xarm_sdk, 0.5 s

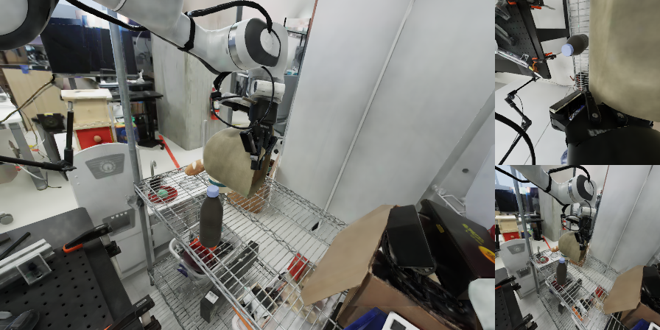R 683 -73 289, -29 -29 -91, 95 0 -30, 10. Camera 310 -390 559, 64 60 -49, 73 -67 13
arm.set_servo_cartesian([682.7, -73.3, 288.5, -161.5, 16.2, 95.6])
arm.set_gripper_position(100)

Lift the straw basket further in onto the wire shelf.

arm.set_servo_cartesian([695.3, -148.7, 246.9, -160.2, 17.2, 96.4])
arm.set_gripper_position(0)
